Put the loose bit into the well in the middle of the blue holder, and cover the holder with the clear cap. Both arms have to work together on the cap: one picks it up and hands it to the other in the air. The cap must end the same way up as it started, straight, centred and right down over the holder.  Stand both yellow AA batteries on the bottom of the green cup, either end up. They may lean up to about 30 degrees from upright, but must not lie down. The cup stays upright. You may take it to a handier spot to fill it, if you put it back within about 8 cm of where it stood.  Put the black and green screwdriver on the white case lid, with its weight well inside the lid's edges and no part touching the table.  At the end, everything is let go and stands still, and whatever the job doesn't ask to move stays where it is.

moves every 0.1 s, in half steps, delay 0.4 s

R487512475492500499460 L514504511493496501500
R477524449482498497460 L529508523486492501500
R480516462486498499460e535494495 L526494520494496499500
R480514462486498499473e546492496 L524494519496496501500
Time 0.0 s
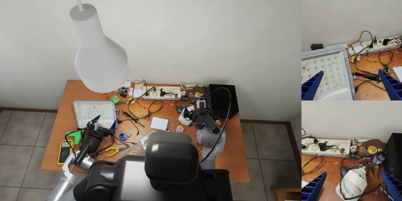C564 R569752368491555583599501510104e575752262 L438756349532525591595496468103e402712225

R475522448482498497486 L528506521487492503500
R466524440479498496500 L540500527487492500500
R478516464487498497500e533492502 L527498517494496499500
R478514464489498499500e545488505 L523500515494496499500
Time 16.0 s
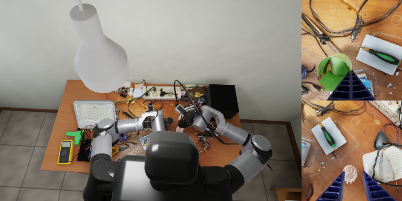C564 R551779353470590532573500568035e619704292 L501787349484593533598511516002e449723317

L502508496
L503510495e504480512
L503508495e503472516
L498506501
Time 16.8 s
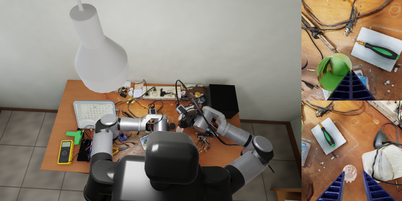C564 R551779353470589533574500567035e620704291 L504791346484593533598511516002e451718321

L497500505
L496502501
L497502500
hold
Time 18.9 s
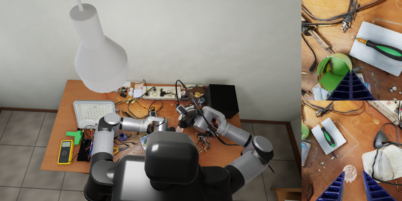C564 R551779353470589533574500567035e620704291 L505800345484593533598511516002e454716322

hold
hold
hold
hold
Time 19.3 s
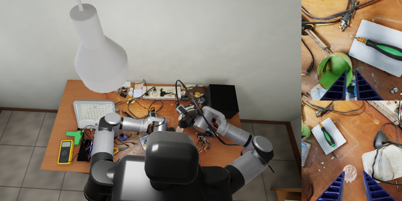C564 R551779353470589533574500567035e620704291 L505802345484593533598511515018e454716322

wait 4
L498472501
L497446503
L483446527507506502507
L464462542513510503507
L454470548513508503500
L454478548513508503500
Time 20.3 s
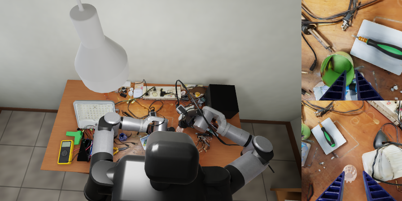C564 R551779353470589533574500567035e620704291 L504799345484593532598511516018e453714322

L452484552513510503500
L448488550511510504500
L467492532508506504500
L468496534510508502500
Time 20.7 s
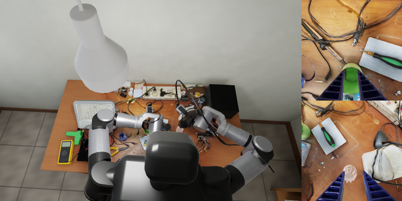C564 R551779353470589533574500567035e620704291 L497791353484590540599512512025e446708324

L460500543513512503500
L442502552514510504500
L467504527507506502500
L466510528508506504500
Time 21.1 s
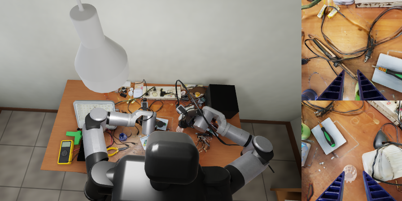C564 R551779353470589533574500567035e620704291 L489788362485587548599513507025e438705324

L460516540513510503500
L454518535511506504500
L460522533509508505500
L459528538511510504500
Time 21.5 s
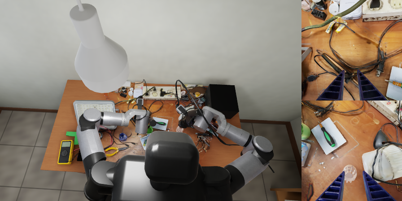C564 R551779353470589533574500567035e620704291 L481788370487582555599514502025e432703322

L451530538511508504500
L458528531511508504500
L466526528508506504500
L468524524505504503500
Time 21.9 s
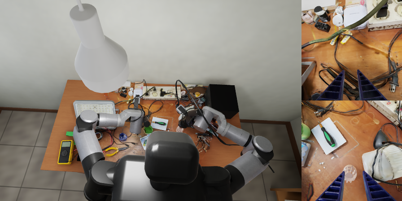C564 R551779353470589533574500567035e620704291 L474792379489577563599516497025e427704320

L472520523505504503500e489518486
L475520520505504503500e490520488
L480518516
L484514515503502500500
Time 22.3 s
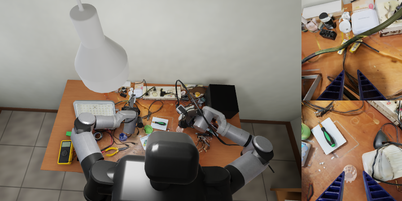C564 R551779353470589533574500567035e620704291 L466797385491572569598519493025e424706318

L489512512
L489514509501502502500
L494510505
L493508504
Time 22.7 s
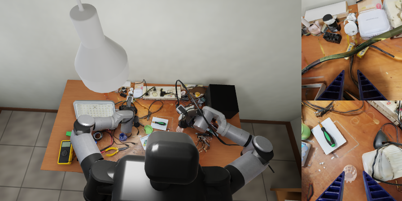C564 R551779353470589533574500567035e620704291 L462800390492570571598520491025e423709316

L494508505
L495508504
L497508503
L495508504503502500500
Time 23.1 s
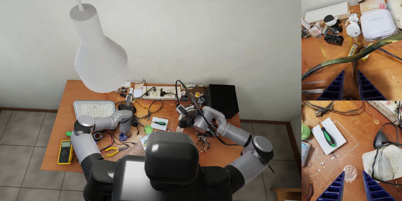C564 R551779353470589533574500567035e620704291 L460802392492569572597521491025e423710316

L494508505
L496510501
L498506501
L499504498
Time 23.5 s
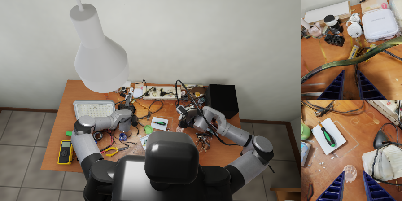C564 R551779353470589533574500567035e620704291 L459803393492568573597521491025e423711315

L500504497
hold
hold
hold
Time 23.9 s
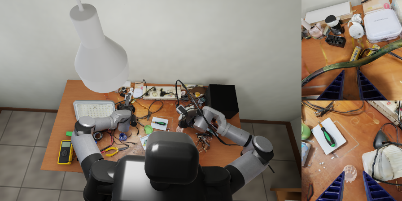C564 R551779353470589533574500567035e620704291 L458803394492568573597521491025e423711315

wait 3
L499508508503502500500
L498518517507502502500
L494522518507500502500
L495520517
L494514518
L495512517
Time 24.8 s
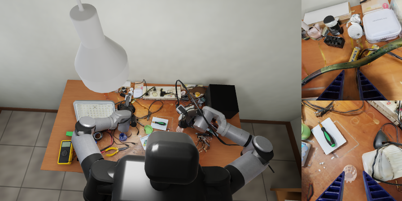C564 R551779353470589533574500567035e620704291 L458805395493567574597521490025e424712315

L495508509501500502494
L496506501501500502494
L493506495498500501489
L491506495498498501489
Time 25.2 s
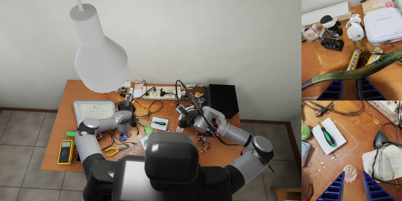C564 R551779353470589533574500567035e620704291 L458808398493565576597522490025e427716315

L489506496498498501491
L489506496498498501492
L492504496498498501495
L492504496498498501495
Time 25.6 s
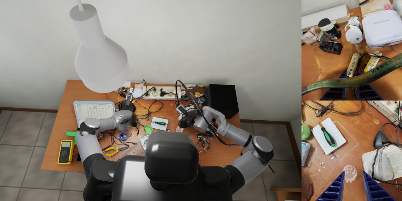C564 R551779353470589533574500567035e620704291 L459808400494564577597522489016e428717315

L484490487496494498504
L477476478493492495500
L507460464486484489500
L547448456480478482500
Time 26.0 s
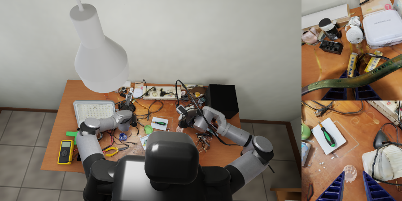C564 R551779353470589533574500567035e620704291 L459808400493564577597522490014e427716315

L572448459482480478500
L561456464484478480500e505486509
L539470478489486486500e503496503
L544470477489486486500
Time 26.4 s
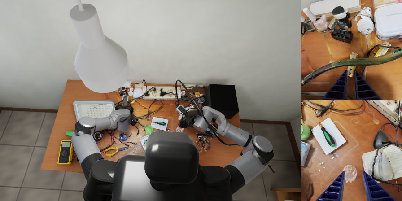C564 R551779353470589533574500567035e620704291 L456805392488571569598517499014e423712315

L548470464482480484500
L546470481490488488500
L543468480491486486500
L548468464483478483500
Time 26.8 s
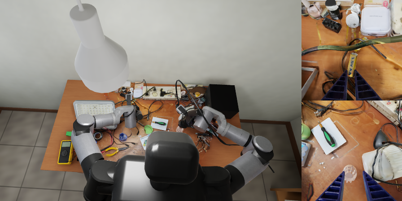C564 R551779353470589533574500567035e620704291 L465799384488581558599506511014e424708317

L546468481489486486500
L539472481489486486500
L540472467483478483500
L546466468481476480500
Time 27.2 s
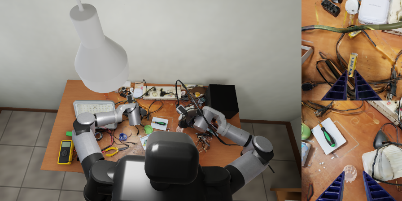C564 R551779353470589533574500567035e620704291 L473795377489588547597499525014e426707319

L543470470480476478500
L534474472481474480500
L531476472481474480500
L527480473478474479500e498512494
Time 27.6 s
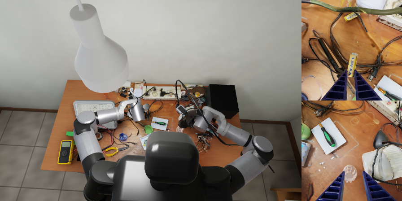C564 R551779353470589533574500567035e620704291 L480790370493594534592493539014e428705320

L524480475478474479500e494514492
L523484474478472479500
L521484475479474481500
L517484476479474481500
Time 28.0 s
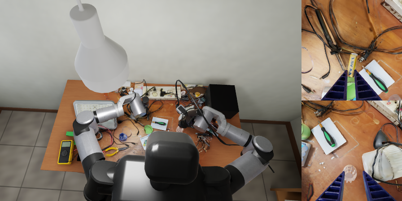C564 R551779353470589533574500567035e620704291 L486786362502598518581488557014e428705320

L518484478481474480500
L518484478481472480500
L518486478479472481500
L516488482479474481500
